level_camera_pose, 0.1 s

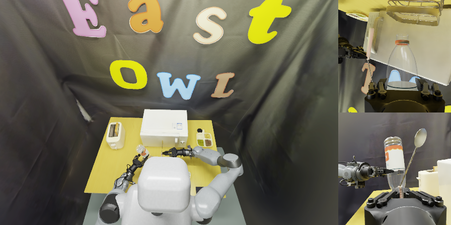R -51 1169 485, -100 2 -5, -5 9 100, 9. L -191 1150 477, 57 -1 82, -80 21 56, 62. Camera 1382, 0 78 62, 100 0 0
R487792371400502495495509600009 L452787369557499582420521556062

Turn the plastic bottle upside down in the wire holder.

R486793371400502494494508600000 L451788370557502582419518556052
